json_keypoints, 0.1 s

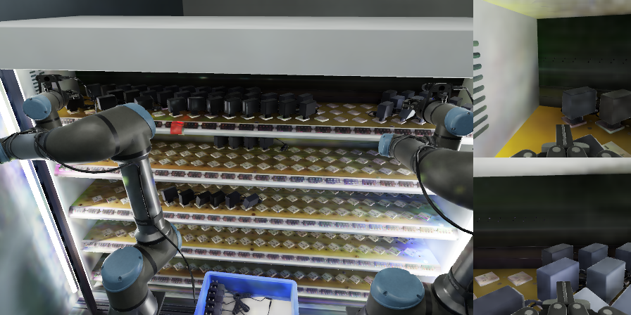R 575 -567 556, 100 0 -8, 0 -100 0, 0. L 569 804 557, 96 26 -9, 26 -97 0, 0. Camera -563 0 889, 88 8 -47, 9 -100 0
{"right": {"points": [455.2, -567.7, 565.6, 574.8, -557.1, 556.2, 574.9, -577.3, 556.2]}, "left": {"points": [453.5, 772.4, 567.3, 571.5, 793.8, 556.7, 566.2, 813.5, 556.8]}}

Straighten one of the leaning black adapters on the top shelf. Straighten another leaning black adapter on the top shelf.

{"right": {"points": [465.5, -559.2, 560.3, 585.1, -548.5, 550.1, 585.1, -568.8, 550.1]}, "left": {"points": [461.8, 782.1, 562.9, 579.8, 803.7, 551.9, 574.6, 823.0, 551.9]}}
